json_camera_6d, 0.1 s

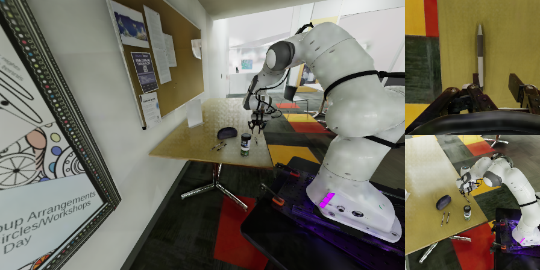R 435 -21 1100, 7 89 45, -97 -5 24, 45. Camera 590, -7 -89 -45
{"arm": {"position": [0.435, -0.021, 1.100], "rotation": [-0.241, 0.453, -0.858, -0.968, -0.051, 0.245], "gripper": 0.045}}

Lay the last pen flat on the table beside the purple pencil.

{"arm": {"position": [0.444, -0.016, 1.103], "rotation": [-0.208, 0.453, -0.867, -0.975, -0.029, 0.219], "gripper": 0.044}}
